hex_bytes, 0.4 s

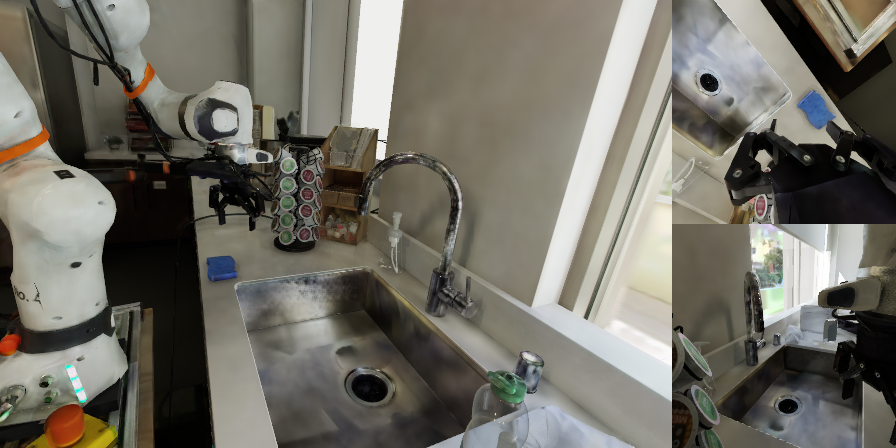R -235 301 808, 1 100 0, -95 1 32, 88. Camera 452, 2 32 95, 100 -7 0

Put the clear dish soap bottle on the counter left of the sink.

95B43268E7EE802DA700B
